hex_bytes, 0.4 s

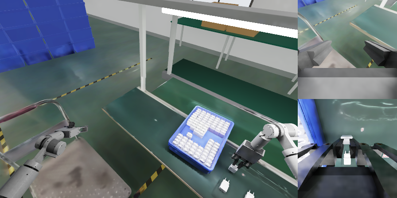R 515 851 354, 1 100 1, 74 0 -67, 14. L -470 795 587, 1 67 74, 100 0 -2, 74. Base. Camera 956, 0 68 74, 100 0 0

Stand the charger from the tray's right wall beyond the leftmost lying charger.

7E68229017FB7FA801FFF8008008008008008000008008007FD
